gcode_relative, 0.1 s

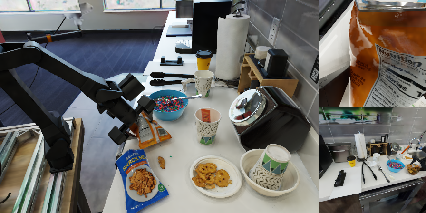R 270 85 48, 46 24 -85, 78 35 52, 79. Camera 218 -527 556, 16 81 -56, 98 -22 -4

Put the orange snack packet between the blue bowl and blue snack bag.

G91 G1 X0.0 Y0.0 Z0.0 A0.2 B-0.2 C0.2 S77.7
